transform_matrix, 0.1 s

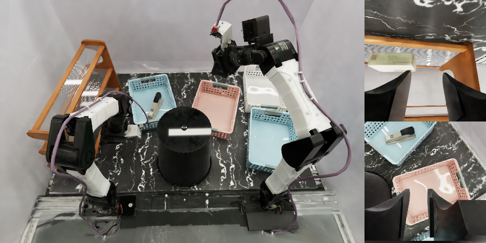R 375 -105 365, 56 62 -55, 79 -61 12, 27. L 257 351 96, -3 37 -93, -99 -11 -1, 44. Camera -199 21 864, 57 0 -82, -2 -100 -1
right matrix: 0.255 0.785 0.564 0.375 0.497 -0.607 0.620 -0.105 0.829 0.122 -0.545 0.365; gripper: 0.027
left matrix: 0.106 -0.994 -0.033 0.257 -0.921 -0.111 0.373 0.351 -0.374 -0.010 -0.927 0.096; gripper: 0.044

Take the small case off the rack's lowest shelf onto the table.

right matrix: 0.254 0.785 0.565 0.375 0.497 -0.607 0.620 -0.105 0.830 0.123 -0.545 0.365; gripper: 0.026
left matrix: 0.084 -0.995 -0.048 0.252 -0.926 -0.096 0.366 0.352 -0.369 0.014 -0.929 0.102; gripper: 0.045
